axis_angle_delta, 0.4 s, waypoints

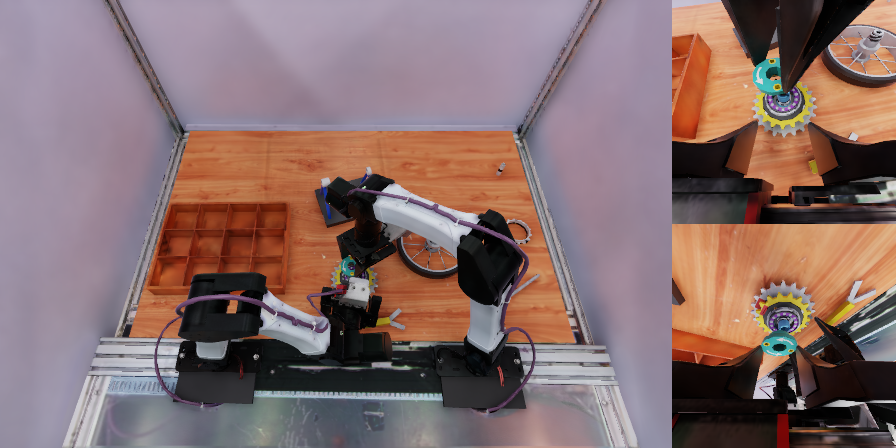R 204 -12 103, -5 -1 -100, -84 -55 5, 54. L 144 -7 49, 95 -13 -30, -15 -99 -5, 82. Camera -181 8 936, 51 3 -86, 2 -100 -2

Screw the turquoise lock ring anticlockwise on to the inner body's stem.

right position: -0.4 -0.3 0.0; rotation: -0.56 0.78 -0.30 1.7; gripper: 1.3
left position: 0.3 -0.1 1.0; rotation: -0.49 -0.78 0.39 3.7; gripper: 8.2
